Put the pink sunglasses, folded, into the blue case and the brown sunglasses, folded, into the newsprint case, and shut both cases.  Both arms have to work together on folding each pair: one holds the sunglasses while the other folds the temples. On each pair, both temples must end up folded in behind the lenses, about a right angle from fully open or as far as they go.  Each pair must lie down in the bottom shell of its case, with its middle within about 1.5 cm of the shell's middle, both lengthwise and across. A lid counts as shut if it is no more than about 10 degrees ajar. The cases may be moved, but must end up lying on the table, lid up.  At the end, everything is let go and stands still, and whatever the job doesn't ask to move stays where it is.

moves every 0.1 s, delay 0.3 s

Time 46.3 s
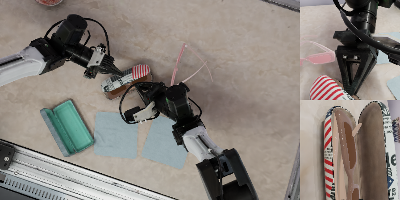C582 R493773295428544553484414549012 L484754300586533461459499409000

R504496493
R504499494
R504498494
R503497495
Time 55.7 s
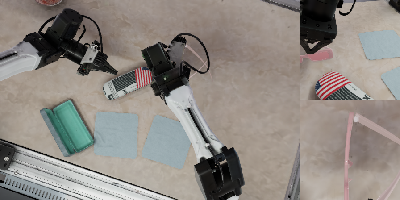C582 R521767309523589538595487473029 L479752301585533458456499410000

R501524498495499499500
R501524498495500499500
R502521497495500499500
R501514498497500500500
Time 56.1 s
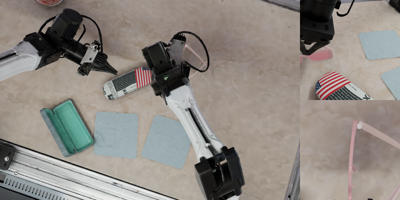C582 R520767310522589541596489473029 L479752301585533458456499410000

R500503499
R498497500
R498496500
R498495500
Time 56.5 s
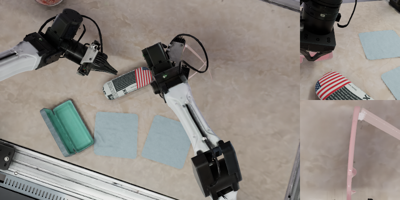C582 R521774309524590536595485474029 L479752301585533458456499410000

R498495500
R499495500
R499495500
R500495500
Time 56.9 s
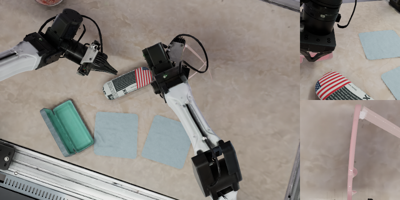C582 R521774309523590536596486474029 L479752301585533458456499410000

R499495501
R499495501
R499495501
R499495501
R499495501
R499495501
R499495501
R500496501
R500497501
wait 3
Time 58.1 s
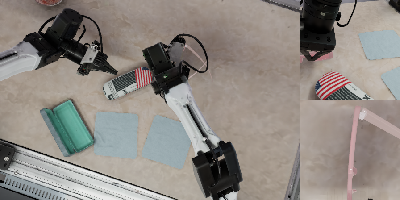C582 R521773309523590537596487474029 L479752301585533458456499410000

R500501500500500500470
R500501500500500500470
R500500500500500500483
hold
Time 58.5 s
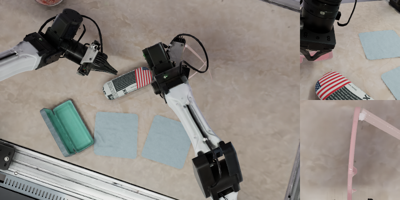C582 R521773309523590537596487474023 L479752301585533458456499410000

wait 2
R500493500 L500500500506501496500
R500484500 L499500499511502492500
R498464499501501503497 L499500498523504484500
R496444499503502505497 L499496497534506477500
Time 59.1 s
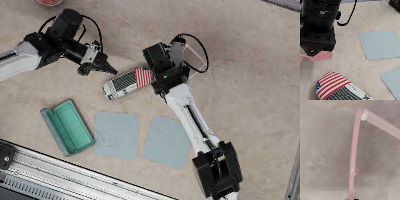C582 R521773310523590537596487474003 L479753301585533458456499410000

R489424498509505515497 L500490498544507471500
R483413497515509524497 L502483500550507466500
R477414494519511533497 L503478502554507464500
R472422493520512539497 L504475502555506463500
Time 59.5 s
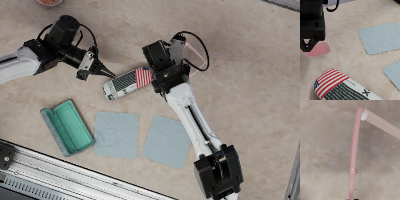C582 R520765310521590538596489474003 L477757299586531460454516413000

R467440495520510544497 L504476501556506463500
R462452500520508547497 L503480499555505464500
R459463504520505549497 L502485498554504465500
R456464508521503550497 L500485496554504466500
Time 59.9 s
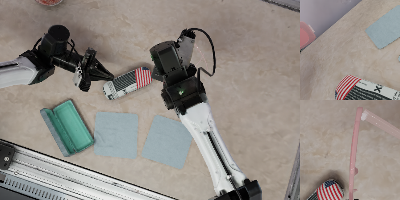C582 R516737307500584554592522467003 L477756298592521466461562432000

R456468510521500549497 L501484496547503470500
R457469511521498548497 L500482496540502474500
R459475510520495545497 L501483497528501481500
R462479509520493543497 L501486497518501488500
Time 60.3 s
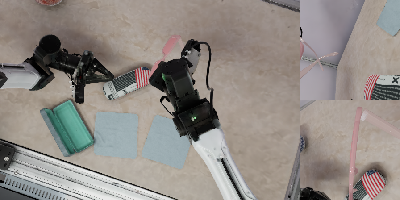C582 R508729304473569567572561467003 L476756298595509470482593469000

R464483507520491540497 L501490497511501493500
R466485505520489538497 L501493498506500496500
R468494504519488535497 L501495498504500497500
R470507503517487532497 L502496499503500498500
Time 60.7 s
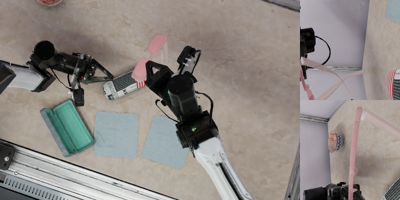C582 R500729304451545575545586477003 L476753298595500469498600494000

R475511501514488525497 L502497499
R480507499512490521497 L502498499
R487494498511492515497 L501498500
R492488497510495511497
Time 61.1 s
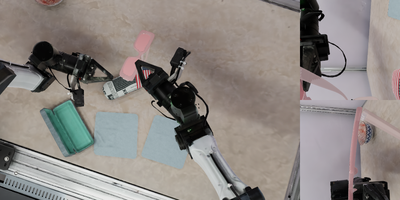C582 R493732305436519575519598492003 L476752298595499469500600498000

R494492497507496507497
R496500497503497504497
R496507498501497502497
R496510498
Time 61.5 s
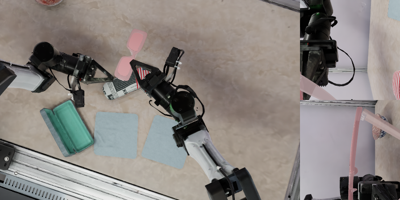C582 R490731305431504572506600501003 L477752297595499468501600499000

R497511499
R498510499
R499505499
hold
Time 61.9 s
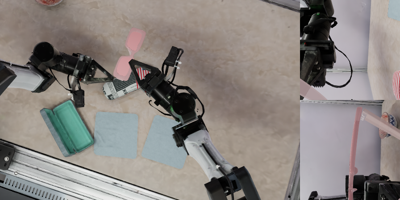C582 R489730305430500571504600504003 L477752297595499468501600499000

R500497500
hold
hold
hold
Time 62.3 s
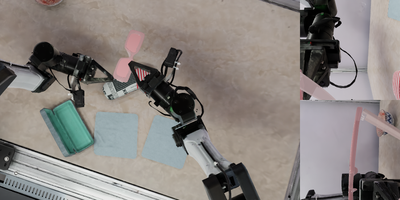C582 R489732305429501570504600503003 L477752297595499468501600499000

L509498498
L517498495
L528496495500499500500
L536493497
L534487516500497500500
L528484534499496500500
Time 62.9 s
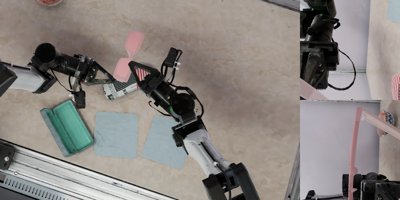C582 R489732305429500570504600503003 L478752295595500468500600498000

L522481546499496501500
L518480551498496502500
L513485542497497504500
L510489529496499504500
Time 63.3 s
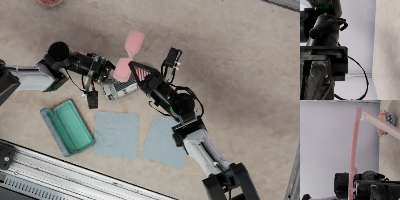C582 R489732305429500570504600503003 L488746297594498466503600501000

L498501518496501504500
L488505513497501503500
L474513524
L464520534
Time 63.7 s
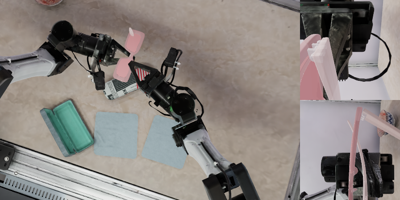C582 R489732305429500570504600503003 L493738308596498470502600500000

L476530547
R500498500 L494540555
R500498500 L522538542498503501500
R500498500 L538529524497503501500
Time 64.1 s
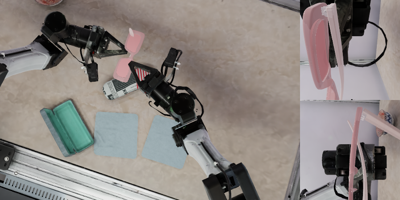C582 R489732305429501570504600502003 L486739316596499472501600500000

R500498500 L538515498497504502500
R500498500 L535505484497503501500
R500498500 L517500471496501502500
R500498500 L502496464497499502500
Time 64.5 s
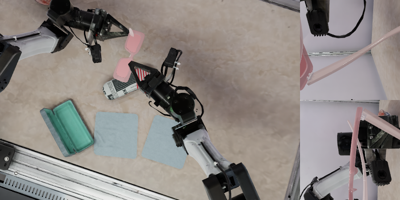C582 R489732305429501570504600502003 L490748330596499472502600501000

R500498500 L492486463497497502500
R500498500 L491467464
R500498500 L496457476504498495500
R500498500 L499463484505499495500
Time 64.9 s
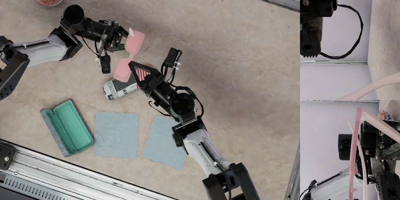C582 R489732305429501570504600502003 L495751320595501468497600496000

R500498500 L500480494503499497500
R500498500 L500494499
R500498500
R500498500
